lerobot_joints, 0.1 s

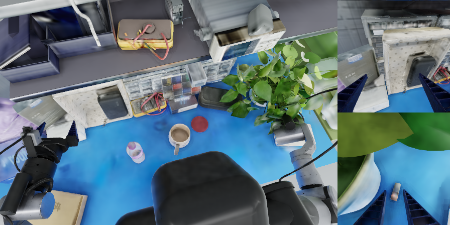R joints 3 -44 -11 -82 -17 35 -36, 369 -637 30, 61 -50 -61, -72 -67 -17, 34. L joints 10 41 29 -135 58 49 91, 438 331 316, 93 -23 -27, -23 -97 3, 103. Camera 88 27 1021, 38 -10 -92, -26 -97 0
{"right_j1.pos": 3.4, "right_j2.pos": -44.3, "right_j3.pos": -10.5, "right_j4.pos": -82.0, "right_j5.pos": -17.1, "right_j6.pos": 35.1, "right_j7.pos": -36.1, "right_grip.pos": 33, "left_j1.pos": 9.8, "left_j2.pos": 40.6, "left_j3.pos": 29.2, "left_j4.pos": -134.5, "left_j5.pos": 58.5, "left_j6.pos": 48.6, "left_j7.pos": 91.2, "left_grip.pos": 100}

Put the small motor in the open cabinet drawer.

{"right_j1.pos": 3.1, "right_j2.pos": -43.7, "right_j3.pos": -10.2, "right_j4.pos": -81.1, "right_j5.pos": -16.6, "right_j6.pos": 34.3, "right_j7.pos": -36.2, "right_grip.pos": 32, "left_j1.pos": 9.8, "left_j2.pos": 40.6, "left_j3.pos": 29.2, "left_j4.pos": -134.5, "left_j5.pos": 58.5, "left_j6.pos": 48.6, "left_j7.pos": 91.2, "left_grip.pos": 100}
